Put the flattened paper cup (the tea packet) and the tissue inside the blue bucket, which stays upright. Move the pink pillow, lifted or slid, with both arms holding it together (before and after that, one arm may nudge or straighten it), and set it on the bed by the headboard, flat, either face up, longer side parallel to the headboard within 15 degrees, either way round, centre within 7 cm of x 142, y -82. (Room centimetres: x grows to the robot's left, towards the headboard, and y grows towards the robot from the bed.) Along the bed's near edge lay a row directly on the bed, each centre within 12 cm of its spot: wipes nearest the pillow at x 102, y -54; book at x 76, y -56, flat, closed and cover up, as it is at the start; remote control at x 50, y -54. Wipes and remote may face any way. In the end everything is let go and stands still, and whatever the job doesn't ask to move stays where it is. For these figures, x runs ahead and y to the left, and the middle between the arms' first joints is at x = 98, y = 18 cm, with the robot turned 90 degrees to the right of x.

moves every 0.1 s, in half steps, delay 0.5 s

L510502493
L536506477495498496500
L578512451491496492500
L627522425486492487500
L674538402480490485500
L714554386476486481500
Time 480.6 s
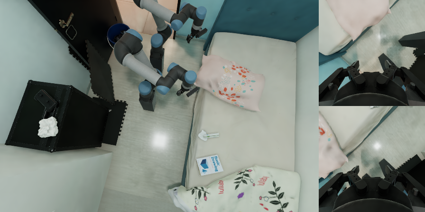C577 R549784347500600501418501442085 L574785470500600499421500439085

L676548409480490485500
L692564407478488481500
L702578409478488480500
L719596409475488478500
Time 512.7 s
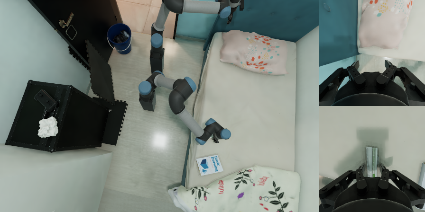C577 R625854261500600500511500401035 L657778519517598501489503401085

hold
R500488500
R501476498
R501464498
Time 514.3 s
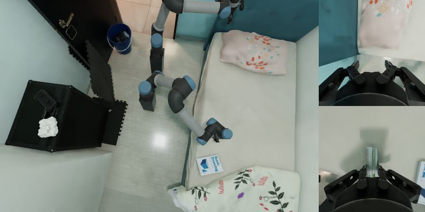C577 R624847262499600502511502401031 L657778519517598501489503401085

hold
hold
hold
R498504499
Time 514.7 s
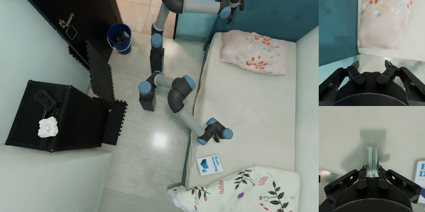C577 R624845262500600501511501401031 L657778519517598501489503401085

R500504500
R499504502
R499504502
R499504502
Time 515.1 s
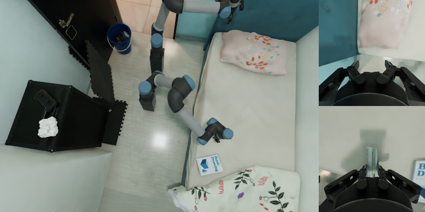C577 R625845261500600500511500401031 L657778519517598501489503401085

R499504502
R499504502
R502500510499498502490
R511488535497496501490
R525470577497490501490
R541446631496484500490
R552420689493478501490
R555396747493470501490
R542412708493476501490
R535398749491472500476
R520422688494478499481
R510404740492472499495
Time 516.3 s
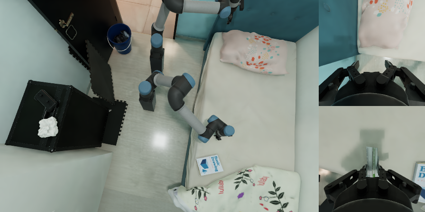C577 R628841271500600499516499401030 L657778519517598501489503401085

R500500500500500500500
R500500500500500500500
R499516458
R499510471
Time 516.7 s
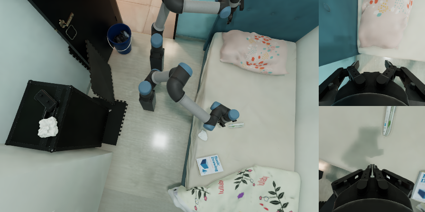C577 R634830299499600496527496404001 L657778519517598501489503401085

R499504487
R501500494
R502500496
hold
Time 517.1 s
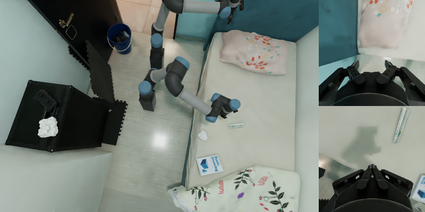C577 R634827306500600495530495405001 L657778519517598501489503401085

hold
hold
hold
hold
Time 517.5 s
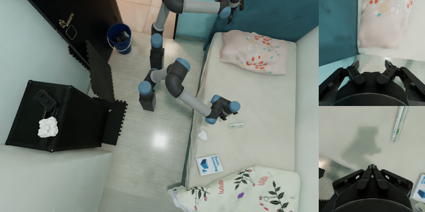C577 R634828305500600495529495404001 L657778519517598501489503401085

R513502495501502498499
R545506478502506495499
R590514454504512491499
R637524431506518485499
R671538414510522482499
R687548403511524479499
R682556405511526479499
R660558415511524481499
R620550435509518484499
